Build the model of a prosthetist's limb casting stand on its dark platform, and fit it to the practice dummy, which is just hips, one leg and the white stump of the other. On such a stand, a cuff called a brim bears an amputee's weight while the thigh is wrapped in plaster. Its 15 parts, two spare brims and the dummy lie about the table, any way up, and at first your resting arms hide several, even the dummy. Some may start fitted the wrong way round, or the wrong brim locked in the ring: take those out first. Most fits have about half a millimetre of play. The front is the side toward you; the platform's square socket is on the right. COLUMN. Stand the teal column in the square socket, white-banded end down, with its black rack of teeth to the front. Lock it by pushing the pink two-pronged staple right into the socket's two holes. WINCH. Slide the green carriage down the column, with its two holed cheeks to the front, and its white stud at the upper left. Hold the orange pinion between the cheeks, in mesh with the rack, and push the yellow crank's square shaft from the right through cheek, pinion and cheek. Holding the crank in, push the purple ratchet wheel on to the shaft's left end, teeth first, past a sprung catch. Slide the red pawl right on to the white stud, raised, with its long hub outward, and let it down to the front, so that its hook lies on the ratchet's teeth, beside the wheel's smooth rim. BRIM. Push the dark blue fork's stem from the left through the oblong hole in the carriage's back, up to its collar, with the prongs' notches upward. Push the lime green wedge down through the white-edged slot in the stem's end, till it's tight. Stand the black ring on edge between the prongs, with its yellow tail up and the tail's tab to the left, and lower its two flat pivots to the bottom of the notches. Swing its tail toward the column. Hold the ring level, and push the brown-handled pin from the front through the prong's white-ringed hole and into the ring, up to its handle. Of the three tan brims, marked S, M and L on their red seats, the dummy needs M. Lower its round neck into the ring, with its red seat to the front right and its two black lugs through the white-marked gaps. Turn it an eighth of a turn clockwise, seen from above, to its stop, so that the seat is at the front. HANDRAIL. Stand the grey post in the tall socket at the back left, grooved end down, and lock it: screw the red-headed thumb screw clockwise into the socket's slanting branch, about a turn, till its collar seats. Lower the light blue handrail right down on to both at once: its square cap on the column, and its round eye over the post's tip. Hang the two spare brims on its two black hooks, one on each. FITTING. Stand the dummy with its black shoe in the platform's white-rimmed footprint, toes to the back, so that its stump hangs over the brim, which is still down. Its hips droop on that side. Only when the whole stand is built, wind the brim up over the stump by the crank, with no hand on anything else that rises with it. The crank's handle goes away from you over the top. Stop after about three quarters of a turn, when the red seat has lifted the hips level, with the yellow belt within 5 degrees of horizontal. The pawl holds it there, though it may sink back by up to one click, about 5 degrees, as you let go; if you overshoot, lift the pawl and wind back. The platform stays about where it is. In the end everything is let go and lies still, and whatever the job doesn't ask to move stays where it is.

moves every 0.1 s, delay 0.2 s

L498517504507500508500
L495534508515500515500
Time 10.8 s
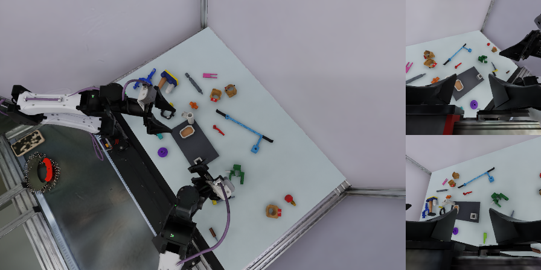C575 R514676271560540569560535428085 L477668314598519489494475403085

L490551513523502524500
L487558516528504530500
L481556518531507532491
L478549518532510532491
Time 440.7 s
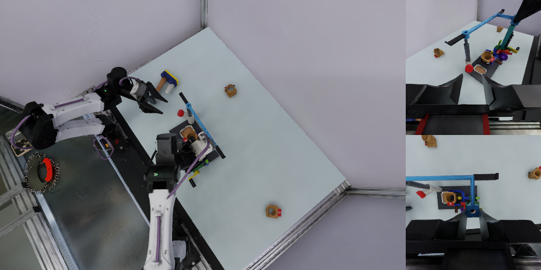C575 R500684284560571537553499415029 L462697339594513469469500405050

hold
hold
hold
R498500500
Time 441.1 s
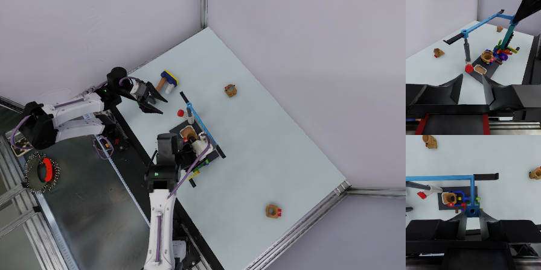C575 R500685284560571537552500415029 L462697339594513469469500405050

R498500500
R498500500
hold
R498500500
R499501500
hold
R499502500
R499503500
R499503500
R499504500
R499504501
R499504501
R499504501
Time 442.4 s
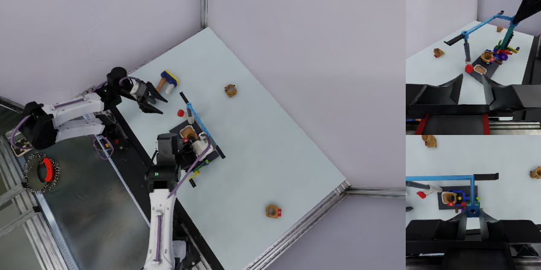C575 R500685284559571537552500415029 L462697339594513469469500405050

R499504500
R499504499
R499504499
R500504498
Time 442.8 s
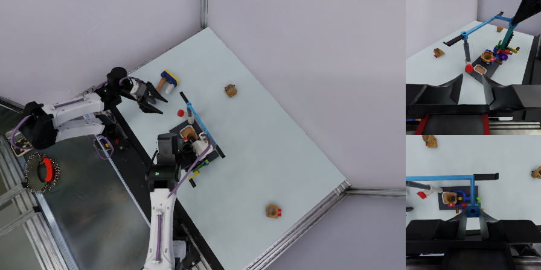C575 R499686285559571537552501415029 L462697339594513469469500405050

R500503498
R500502498
R500502498
R500502498
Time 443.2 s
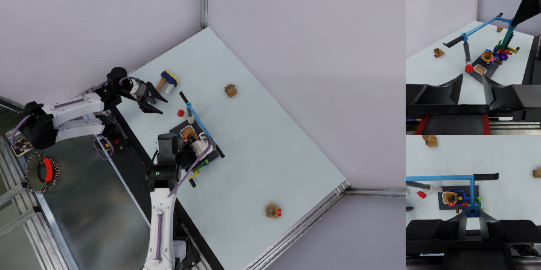C575 R499687285559572538553502415029 L462697339594513469469500405050

R500502498
R500501498
R500500500500500500490
hold
hold
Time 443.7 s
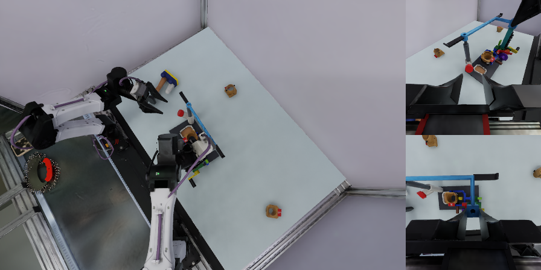C575 R499687285559571538553502415029 L462697339594513469469500405050

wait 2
R499500499499499500490
hold
R499500499498498499490
R500501499
hold
R501502499
R500503499
R500505499
R500506499
R501507499
R501507499
R501508499
R500509499497499499490
R500509499497499499490
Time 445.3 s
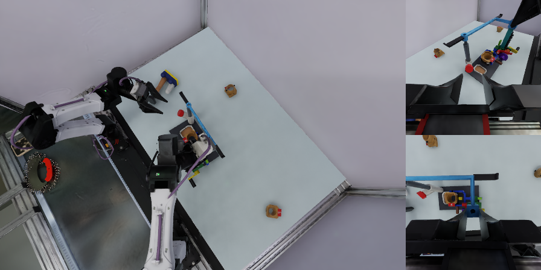C575 R499688285559571538553503415029 L462697339594513469469500405050

R500509499497499499490
R501509499497499499490
R501509499497499499490
R501508499497499499490
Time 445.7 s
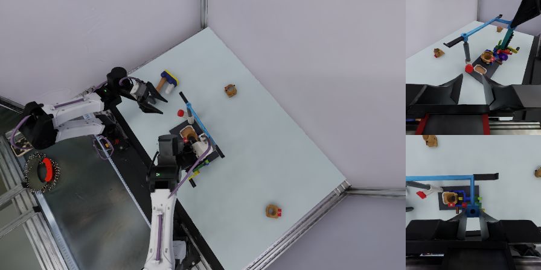C575 R499688285559571539553503415029 L462697339594513469469500405050

R501508499497499499490
R500507499497499499490
R500507499497499499490
R501507499497499499490
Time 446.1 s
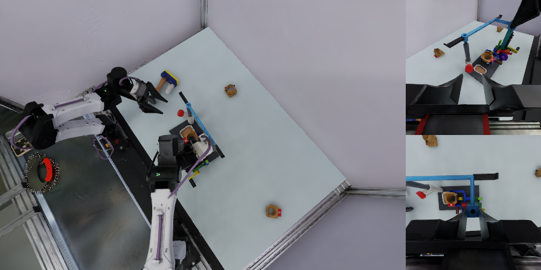C575 R499689285559571539553503415029 L462697339594513469469500405050

R501507499497499499490
R501506499497499499490
R501506499497499499490
R501506499497499499490
R500504498496499499490
R500503496496499499490
R500502495495499500490
R500501494495499500490
R500501495494499500490
R500499497495499500490
R500496499496499500490
R500495500497499500490
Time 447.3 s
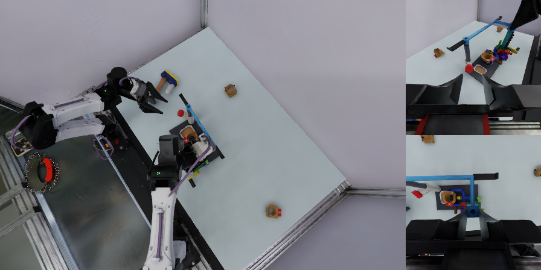C575 R499690284559572537553500415029 L462697339594513469469500405050

R499496499497499501490
R499498498
R499499498
R498501498498498501490
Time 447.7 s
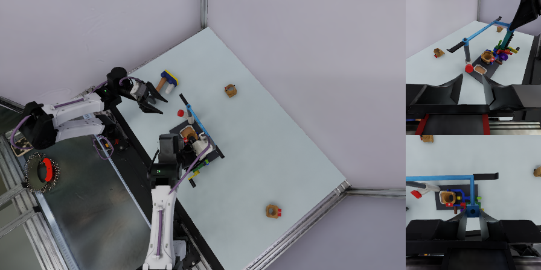C575 R499690285559573536553499415029 L462697339594513469469500405050

R498501498498498501490
R498501498498498501490
R498501498
R498501499499499501490
R498501499
R498501499
R498501499
R498501499
R499501499
hold
R499501498
R499501499
R499501499
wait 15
R503494503
R506488508
R506487509501500500522
R505490509501500499522
R504493508504502498519
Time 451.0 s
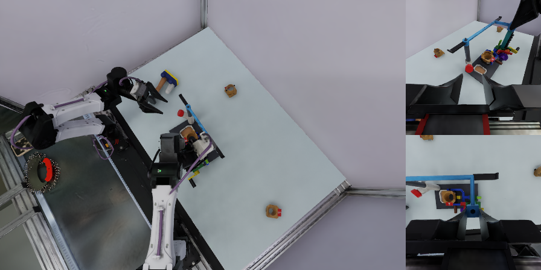C575 R499690285557574535554498416030 L462697339594513469469500405050

R506490510507504498500
R507488513509505497500
R507487513509505497500
R507487513509505497500
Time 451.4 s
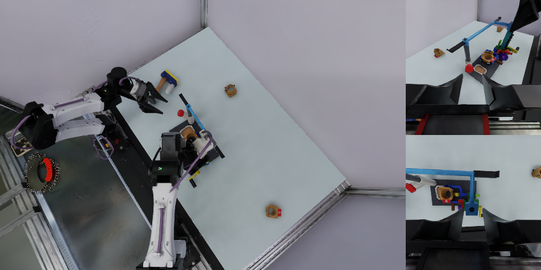C575 R499691283554577533557494418050 L462697339594513469469500405050

R507488513509505497500
R507491510507505497500
R496495491502505498500 L505497508499497505500
R484496473497504498500 L509495516499494510500
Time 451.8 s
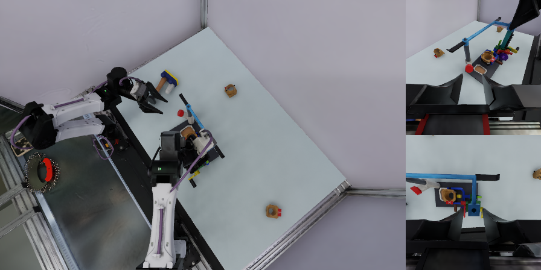C575 R499689286556575536556498417050 L462697339594513469469500405050

R473485464495501499500 L515487528500490515500
R467473458493497500500 L516486535500487520500
R492474449493503503500 L517490541500484524506
R521480442492511504500 L517495546501482527506
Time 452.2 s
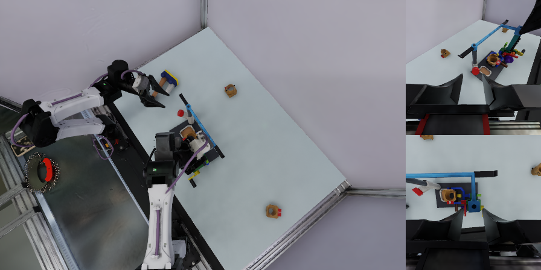C575 R495687283558574534553497415050 L466691346595517475475502403050

R548502440493518504512 L525511552500481526510
R560518445495521505512 L532523556500480525506
R561535454497520504517 L540538553498482518506
R559541466501517504509 L546543549497483512500
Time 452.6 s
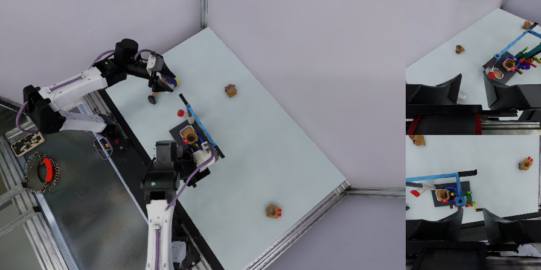C575 R503680271561575526542497409056 L475683362593535491490503401059

R559542476505513501511 L551543540497485503500
R561540481507510499505 L558536536497486496500
R562537482508508497500 L564530529498487490500
R564534483509506495500 L568527525498488486500
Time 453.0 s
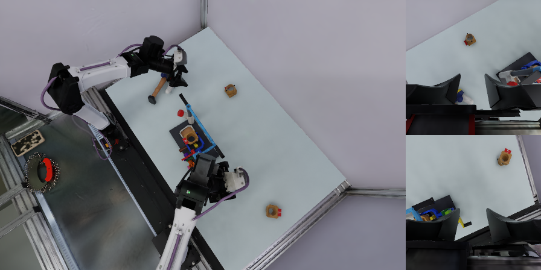C575 R525693257565576508516496401072 L488699376587549502503498400063

R564533480507504493500 L569526516497491483500
R564533478506503493500 L569526509496493482500
R562533475504503493500 L563523502496495484500
R561536473502503494500 L558519497496497486500
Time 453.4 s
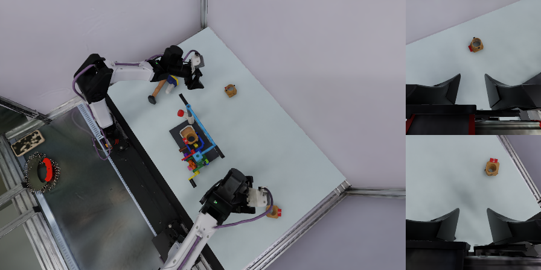C575 R546704247570572500499501400073 L506716381589545507512493401063

R552538473500502496500 L548509496498499489500
R545537475500501498500 L541504497499500492500
R533533484500499499500 L533499499500500494500
R525530491500497501500 L527497500500499496500
